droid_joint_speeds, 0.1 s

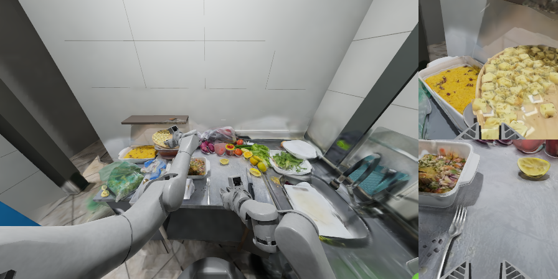R joints -76 -8 -22 -153 25 -77 -34, 432 -60 126, 73 16 -67, 21 -98 0, 25. L joints 12 -16 -4 -59 -9 21 62, 778 340 196, 56 69 -45, 78 -63 0, 16. Base. Camera 57 25 680, 84 -1 -54, 0 -100 1

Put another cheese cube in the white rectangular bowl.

[0.00, 0.00, 0.00, 0.00, 0.00, 0.00, 0.00, 0.78, 0.37, 0.00, 0.07, -0.79, -0.07, 0.59, -0.11, 0.88, 0.000, 0.000, 0.00]
